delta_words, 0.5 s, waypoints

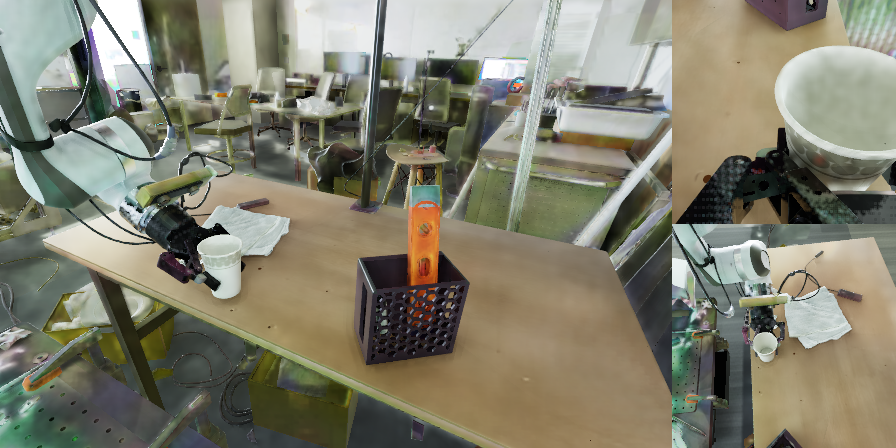R -185 356 489, 79 49 -37, -42 -1 -91, 61. Camera 401, 1 45 89, 100 -2 0

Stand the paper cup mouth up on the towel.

R right 2 down 8 away 6 ccw 1 tipright 1 close 1
